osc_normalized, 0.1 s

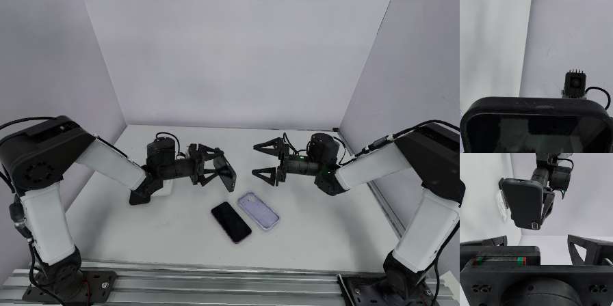R 302 -74 197, 20 98 -7, 4 6 100, 99. L 324 49 164, 40 -90 -17, 12 -14 98, 75. Camera -198 11 652, 76 0 -65, 1 -100 2

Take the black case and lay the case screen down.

[0.000, 0.010, -0.001, 0.009, -0.001, 0.003, -1.00, 0.003, -0.009, 0.001, -0.008, -0.007, -0.002, -0.02]
